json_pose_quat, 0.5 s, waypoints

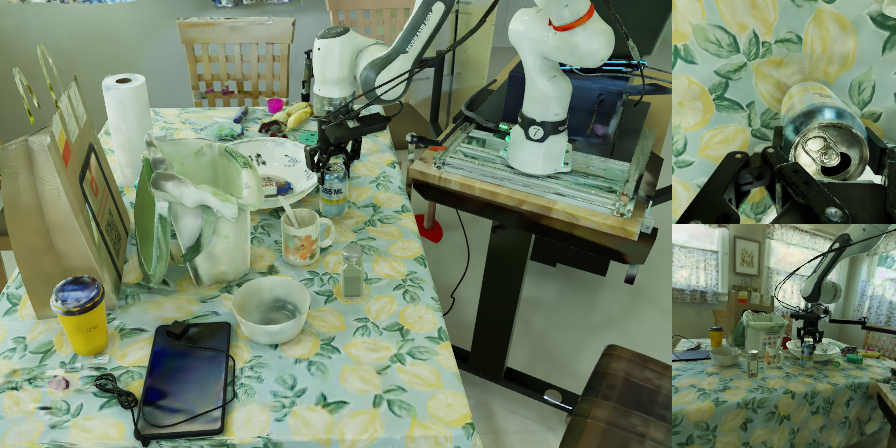R 428 -369 112, -1 0 -100, 87 -50 -1, 64. Camera 1551 262 830, -73 -41 -55, -49 87 1
{"arm": {"position": [0.428, -0.369, 0.112], "rotation": [0.004, -0.865, -0.502, 0.003], "gripper": 0.064}}

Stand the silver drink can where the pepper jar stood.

{"arm": {"position": [0.432, -0.377, 0.101], "rotation": [0.001, -0.864, -0.503, 0.001], "gripper": 0.024}}
